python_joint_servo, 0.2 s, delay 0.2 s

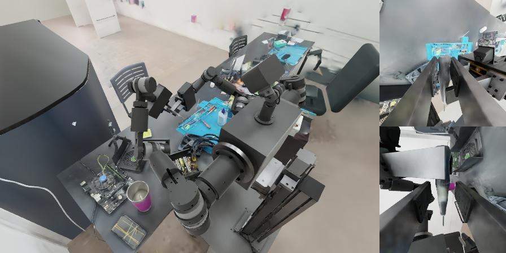R joints 154 -103 65 57 83 -74 -142, 446 42 228, -9 97 -24, 0 -24 -97, 33. L joints -155 -103 122 -73 -54 102 -62, 478 54 231, 4 -57 -82, 4 -82 57, 17. Camera -127 517 905, 47 -49 -73, -72 -69 0
right.servo_j([2.695, -1.798, 1.140, 0.996, 1.456, -1.298, -2.486])
right.gripper.move(0.033)
left.servo_j([-2.709, -1.798, 2.136, -1.275, -0.937, 1.775, -1.085])
left.gripper.move(0.017)

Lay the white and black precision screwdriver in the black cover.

right.servo_j([2.694, -1.744, 1.160, 1.034, 1.480, -1.341, -2.473])
left.gripper.move(0.000)
